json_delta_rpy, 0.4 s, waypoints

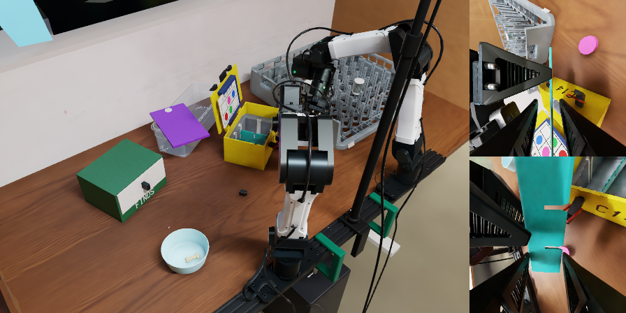R 263 -87 144, -25 60 -76, 76 -37 -54, 45. L 269 -39 164, 44 -66 -61, -19 59 -78, 30. Camera -356 698 881, 58 -48 -66, -63 -77 0

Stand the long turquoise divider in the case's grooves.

{"right": {"position": {"x": 0.0, "y": 0.0, "z": 0.1}, "grip": 0.35}, "left": {"position": {"x": -0.4, "y": 0.1, "z": -1.3}, "rotation": {"roll": -0.1, "pitch": -0.2, "yaw": 0.4}}}
